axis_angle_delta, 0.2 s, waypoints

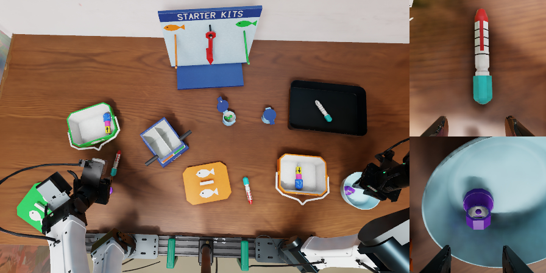R 195 -475 80, -15 12 -98, -59 -80 0, 31. L 203 335 59, 51 -7 -85, -17 -98 -2, 38. Camera 145 6 874, 25 1 -97, 3 -100 0

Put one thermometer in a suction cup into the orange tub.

right position: 0.1 0.0 -1.2; rotation: -0.03 -0.05 1.00 2.0; gripper: 3.0
left position: 0.2 -0.2 -1.4; rotation: -0.25 0.79 0.56 2.6; gripper: 3.9
